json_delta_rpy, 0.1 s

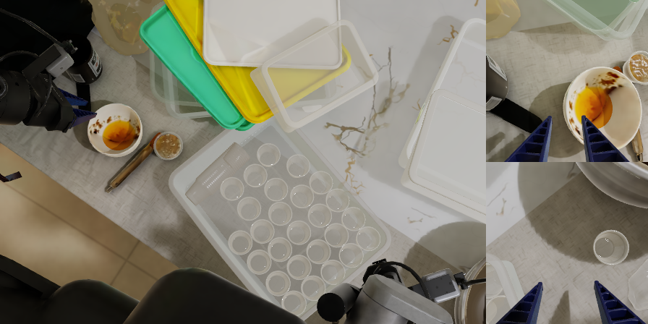R 265 -254 86, 34 -30 -89, -70 -71 -3, 53. L 324 391 75, 44 -41 -80, -41 -88 22, 33. Camera 147 -19 1065, 21 10 -97, 44 -90 0

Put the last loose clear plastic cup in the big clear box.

{"right": {"position": {"x": -0.4, "y": -2.7, "z": -0.4}, "rotation": {"roll": -0.2, "pitch": 0.0, "yaw": -0.7}, "grip": 0.53}, "left": {"grip": 0.31}}
